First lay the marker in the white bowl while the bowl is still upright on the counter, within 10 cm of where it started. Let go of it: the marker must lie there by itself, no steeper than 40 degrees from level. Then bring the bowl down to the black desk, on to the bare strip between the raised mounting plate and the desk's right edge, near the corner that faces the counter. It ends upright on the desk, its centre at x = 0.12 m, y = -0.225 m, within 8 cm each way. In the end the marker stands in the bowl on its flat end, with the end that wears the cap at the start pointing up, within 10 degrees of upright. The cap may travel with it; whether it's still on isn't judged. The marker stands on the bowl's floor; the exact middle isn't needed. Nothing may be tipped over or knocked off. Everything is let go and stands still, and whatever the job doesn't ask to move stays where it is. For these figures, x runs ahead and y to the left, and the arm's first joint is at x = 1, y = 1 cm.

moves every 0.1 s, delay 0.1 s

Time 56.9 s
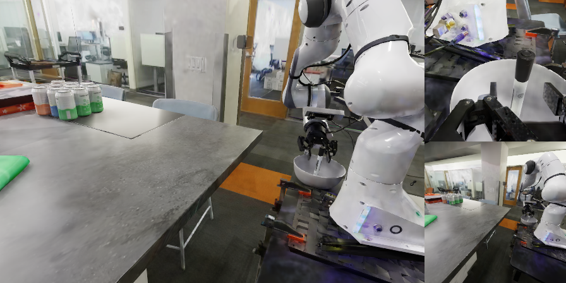C524 R596598441480535409402499521064e584476441

R510464538499500500519
R511462538498500499511
R512463536
R512469527497499498500
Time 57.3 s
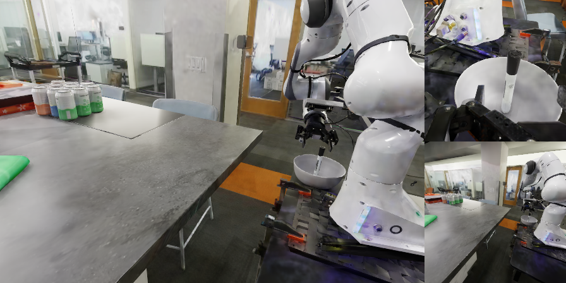C524 R597592451478536409403497522088e586476442

R511475520497498498500
R509482511496498497500
R508487505496498497500
R507490502496498497500
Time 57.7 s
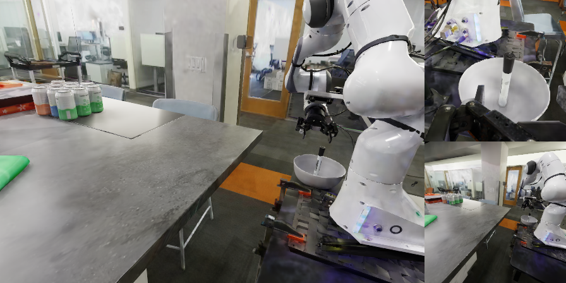C524 R598587457477537410403496523088e587476442

R507491501496498497500
R507491501496498497500
R507491501496498497500
R506493502497498498500
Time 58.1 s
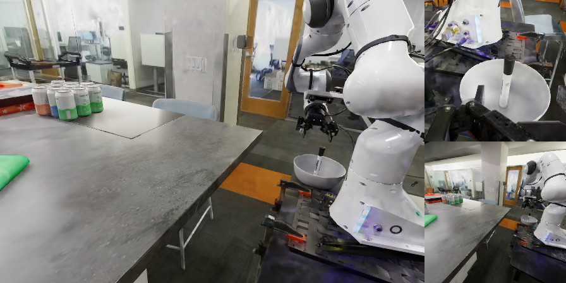C524 R599586457478536409403498522088e587476442

R504496502
R503498501
hold
hold
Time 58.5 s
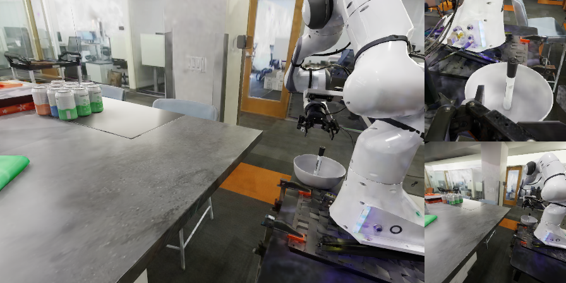C524 R600585457480534408402499521088e587477442

hold
hold
hold
hold
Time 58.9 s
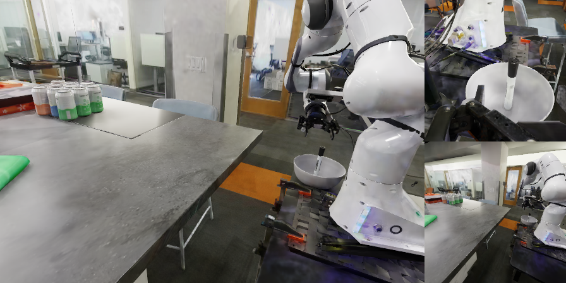C524 R600585457480534408402500521088e587477443

hold
hold
hold
hold
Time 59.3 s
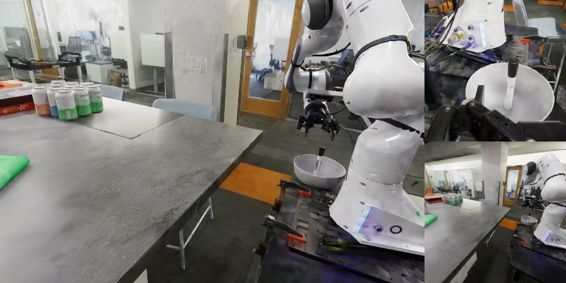C524 R600585457480534408402500521088e587477443

hold
hold
hold
hold
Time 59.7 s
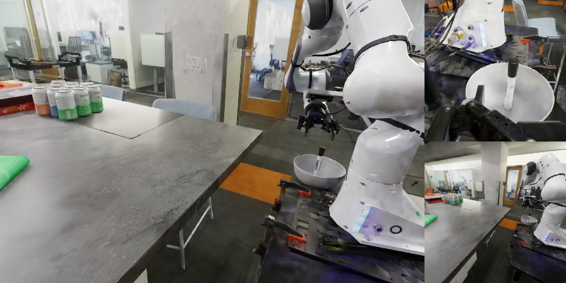C524 R600585457480534408402500521088e587477443

done
